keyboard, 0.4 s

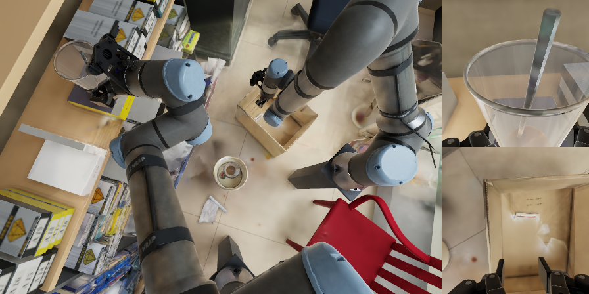R 226 1034 457, 3 100 -2, 72 -1 69, 45. L -322 494 286, -85 45 27, 31 0 95, 75. Camera 1410, 0 98 21, 100 0 0

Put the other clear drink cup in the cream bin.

L> d4 r19 s1 x1
